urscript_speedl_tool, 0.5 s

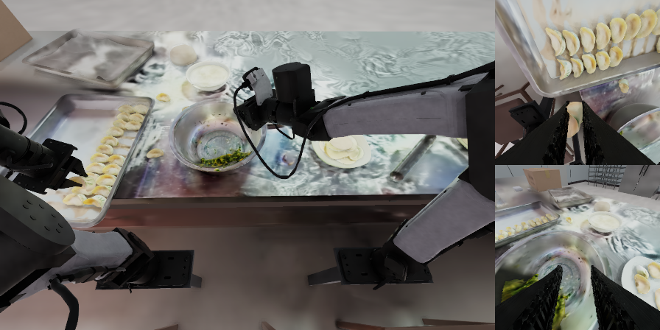R -10 389 443, -67 43 60, 67 3 74, 42. L -379 413 225, 5 99 15, 28 -16 95, 19. Camera 541, 1 84 54, 100 -1 0

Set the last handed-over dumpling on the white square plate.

speedl(in_tool([0.009, -0.119, 0.007, 0.16, 0.06, -0.07]), a=5) # right
rq_move(137) # right
speedl(in_tool([-0.054, 0.087, -0.002, 0.10, -0.01, 0.13]), a=5) # left
rq_move(209) # left
